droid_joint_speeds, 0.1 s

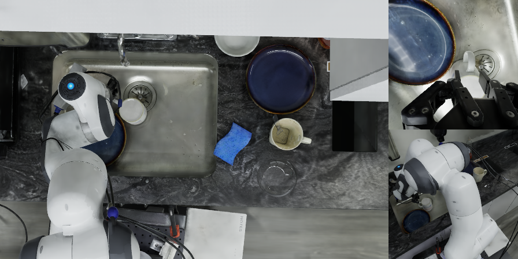R joints 10 21 4 -127 -12 146 136, 529 127 136, 0 -9 -100, 92 -39 3, 37. Camera 415 -148 1509, 4 0 -100, 11 -99 0

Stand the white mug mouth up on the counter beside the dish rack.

[0.04, 0.09, -0.02, 0.12, 0.00, -0.06, 0.02, 0.57]
